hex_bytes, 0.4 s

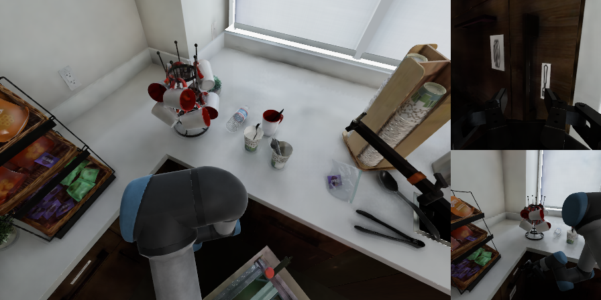R -308 887 378, -66 67 35, -59 -74 31, 50. Camera 817, 0 80 60, 100 0 0

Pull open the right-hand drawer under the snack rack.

7F980792A805806803B54
